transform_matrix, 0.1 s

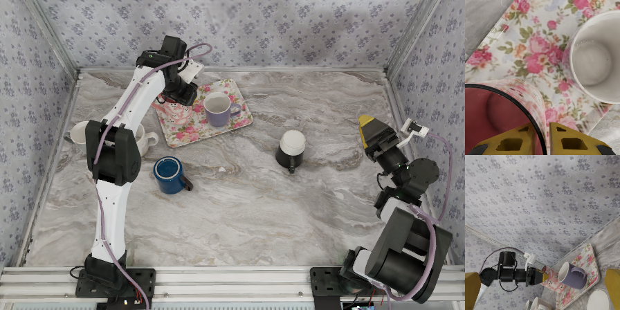R 326 -324 253, 86 49 13, 33 -35 -88, 93. L 512 134 130, 34 -20 -92, -51 -86 0, 7. Camera -162 -1 958, 50 0 -87, 0 -100 0
right matrix: 0.388 0.329 0.861 0.326 -0.798 -0.348 0.492 -0.324 0.462 -0.878 0.127 0.253; gripper: 0.093
left matrix: 0.793 -0.505 0.341 0.512 -0.462 -0.863 -0.204 0.134 0.397 0.004 -0.918 0.130; gripper: 0.007

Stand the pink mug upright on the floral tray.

right matrix: 0.388 0.329 0.861 0.326 -0.797 -0.349 0.493 -0.324 0.463 -0.877 0.127 0.254
left matrix: 0.786 -0.523 0.330 0.513 -0.476 -0.852 -0.216 0.132 0.394 0.012 -0.919 0.119; gripper: 0.000
